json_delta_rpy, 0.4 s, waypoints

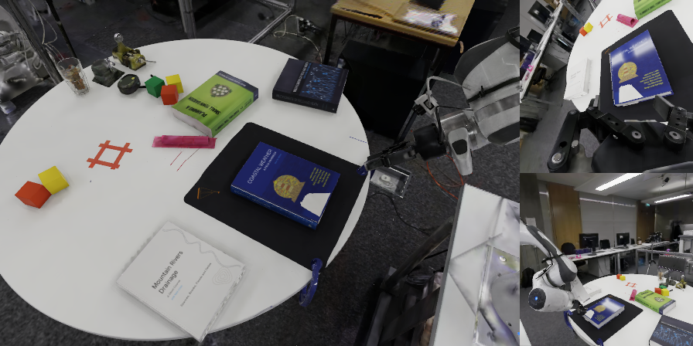R 431 -87 182, 74 41 -53, 0 -79 -61, 88. Camera 426 440 765, 29 -52 -80, -87 -49 0

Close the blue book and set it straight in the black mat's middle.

{"arm": {"position": {"x": -19.3, "y": 9.4, "z": -7.3}, "rotation": {"roll": 0.3, "pitch": 2.5, "yaw": -0.5}}}
